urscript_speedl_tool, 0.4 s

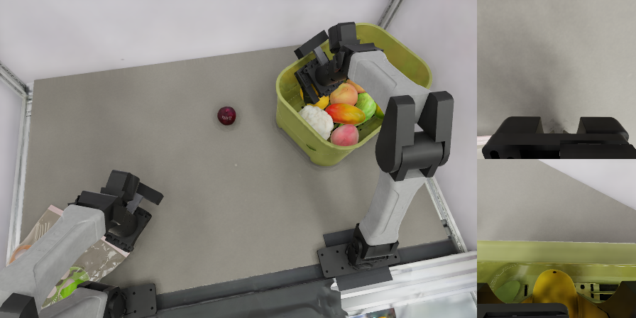R 227 764 515, -32 87 37, 76 0 65, 58. L -278 810 90, 0 100 -1, 89 0 -45, 12. Camera 826, 1 92 38, 100 -1 0

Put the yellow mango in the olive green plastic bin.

speedl(in_tool([-0.003, -0.001, 0.003, 0.00, 0.00, 0.00]), a=5) # right
rq_move(194) # right
speedl(in_tool([0.000, 0.000, 0.000, 0.00, 0.00, 0.00]), a=5) # left
rq_move(255) # left
